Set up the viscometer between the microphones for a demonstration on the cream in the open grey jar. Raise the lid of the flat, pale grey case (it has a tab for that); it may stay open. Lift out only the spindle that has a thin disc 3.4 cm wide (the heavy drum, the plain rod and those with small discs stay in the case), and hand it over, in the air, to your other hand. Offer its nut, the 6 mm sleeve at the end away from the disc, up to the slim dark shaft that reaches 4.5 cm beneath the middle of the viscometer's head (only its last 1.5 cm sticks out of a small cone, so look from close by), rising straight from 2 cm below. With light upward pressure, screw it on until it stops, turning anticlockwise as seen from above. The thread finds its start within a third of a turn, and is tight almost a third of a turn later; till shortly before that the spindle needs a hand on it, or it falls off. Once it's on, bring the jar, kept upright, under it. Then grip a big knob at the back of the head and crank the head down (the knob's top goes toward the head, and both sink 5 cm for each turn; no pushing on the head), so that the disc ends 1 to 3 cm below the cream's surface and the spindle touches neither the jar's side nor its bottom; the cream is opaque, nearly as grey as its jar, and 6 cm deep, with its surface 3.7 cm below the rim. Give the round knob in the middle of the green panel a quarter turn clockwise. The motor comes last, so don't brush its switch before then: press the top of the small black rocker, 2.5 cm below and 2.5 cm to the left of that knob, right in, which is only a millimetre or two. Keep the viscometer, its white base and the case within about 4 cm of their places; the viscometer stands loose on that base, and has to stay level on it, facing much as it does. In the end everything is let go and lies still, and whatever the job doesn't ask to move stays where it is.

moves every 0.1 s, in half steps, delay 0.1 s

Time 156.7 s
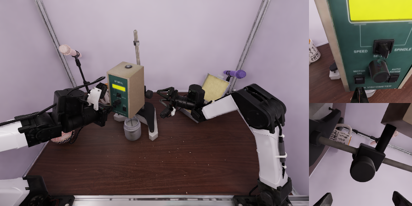C539 R502610405409502542482407467080 L454595364546539580587501450000

L491482474491520505500
L497484474494516502500
L500486477497512503500
L501488482498508501500
L499484486
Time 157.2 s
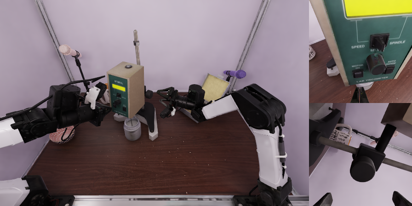C539 R502610405409502542482407467080 L453595362551545573582500443000

L498478488
L498476491
L498478491
L498488494
L499498496
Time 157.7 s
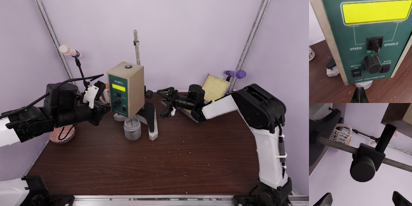C539 R502610405409502542482407467080 L452592361552544573582500442000

L502504499
L503504500
hold
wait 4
L503502500500500500540
L501502502500500500540
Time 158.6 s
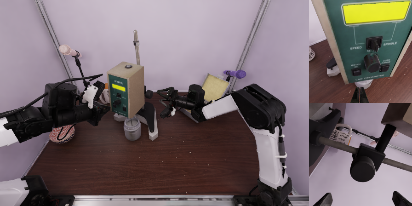C539 R502610405409502542482407467080 L452592361552545573581500442006

L500500500502500499540
L498500501502500499540
L500500500502500499540
L500500500502500499532
L502500499502500499514
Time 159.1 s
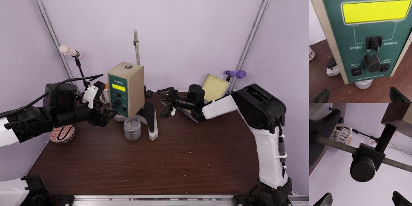C539 R502610405409502542482407467080 L452592361552545573581500442084

L500500500502500499506
hold
hold
hold
L499504498
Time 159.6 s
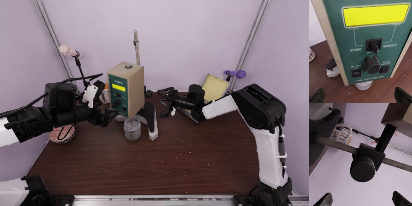C539 R502610405409502542482407467080 L452592361552544573581500442094

L499506498
L499504498
hold
hold
hold
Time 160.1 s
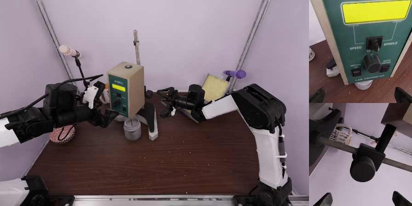C539 R502610405409502542482407467080 L452592361552544573581500442094

hold
hold
hold
hold
hold
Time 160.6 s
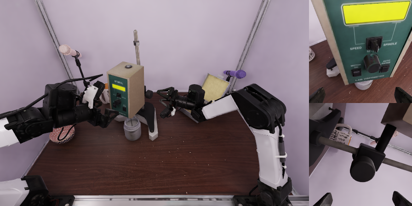C539 R502610405409502542482407467080 L452592361552544573581500442094

hold
hold
hold
hold
hold
